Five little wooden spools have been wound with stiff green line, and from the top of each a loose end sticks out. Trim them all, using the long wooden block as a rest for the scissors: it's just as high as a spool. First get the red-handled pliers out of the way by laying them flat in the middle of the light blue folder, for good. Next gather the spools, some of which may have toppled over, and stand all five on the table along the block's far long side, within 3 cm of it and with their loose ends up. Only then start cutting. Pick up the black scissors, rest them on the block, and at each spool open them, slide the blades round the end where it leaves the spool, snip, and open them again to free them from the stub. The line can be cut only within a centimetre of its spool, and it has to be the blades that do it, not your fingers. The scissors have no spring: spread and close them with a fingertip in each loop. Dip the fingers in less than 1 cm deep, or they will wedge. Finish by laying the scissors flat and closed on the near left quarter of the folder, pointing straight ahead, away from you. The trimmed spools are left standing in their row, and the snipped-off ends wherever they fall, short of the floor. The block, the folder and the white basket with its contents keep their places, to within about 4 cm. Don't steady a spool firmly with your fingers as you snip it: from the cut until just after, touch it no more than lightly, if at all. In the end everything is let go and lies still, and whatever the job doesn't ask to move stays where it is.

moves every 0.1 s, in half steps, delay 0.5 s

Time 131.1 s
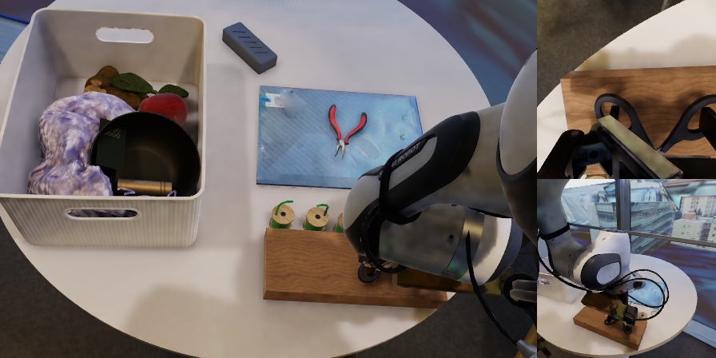C556 R573703342500600498400500504072e556543282

R506520525503494499500
R508518521
R509516519
R507516518
R507516518
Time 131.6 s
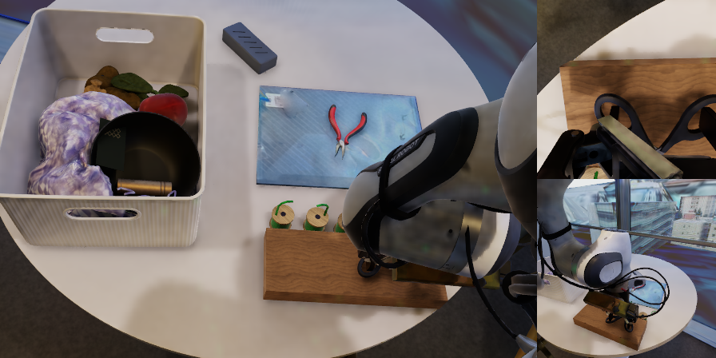C556 R573703345500600499400500504072e557544283

R507516514
R507512510
R506508505
R505502502
R504498500
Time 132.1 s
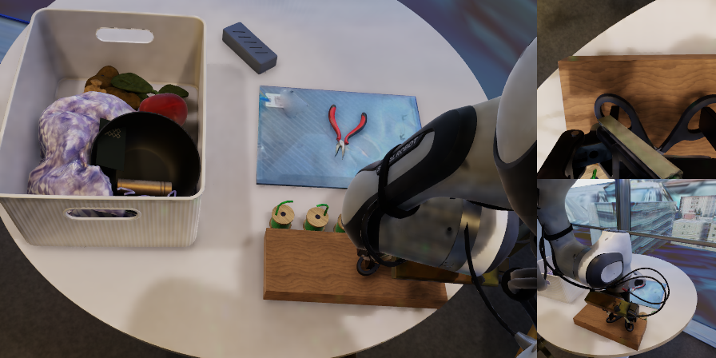C556 R573704346500600500400500502072e557545285

R503496497
R502498496
R501498498
hold
hold
